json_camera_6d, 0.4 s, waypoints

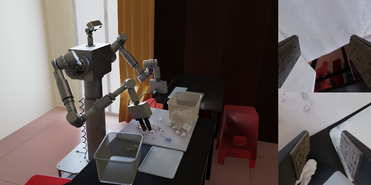R 47 218 1602, 37 92 14, 63 -14 -76, 38. L 157 65 2016, 12 94 31, -58 -18 79, 58. Camera 843, 0 -94 -34
{"right": {"position": [0.047, 0.218, 1.602], "rotation": [0.680, -0.370, 0.633, 0.631, -0.143, -0.762], "gripper": 0.038}, "left": {"position": [0.157, 0.065, 2.016], "rotation": [-0.807, 0.273, -0.524, -0.578, -0.183, 0.795], "gripper": 0.058}}

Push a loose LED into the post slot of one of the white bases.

{"right": {"position": [0.093, 0.212, 1.624], "rotation": [0.062, -0.205, 0.977, 0.962, -0.249, -0.114], "gripper": 0.036}, "left": {"position": [0.147, 0.103, 1.926], "rotation": [-0.995, 0.056, -0.084, -0.098, -0.335, 0.937], "gripper": 0.056}}
